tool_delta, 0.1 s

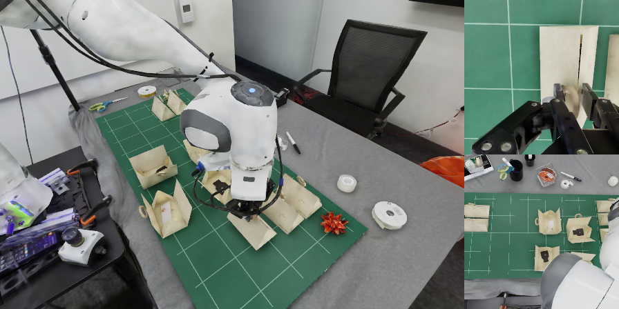R 20 527 348, -1 100 1, 81 0 59, 25. Camera 627, -4 68 74, 100 5 0

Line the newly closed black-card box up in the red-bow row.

R494516520500499503475
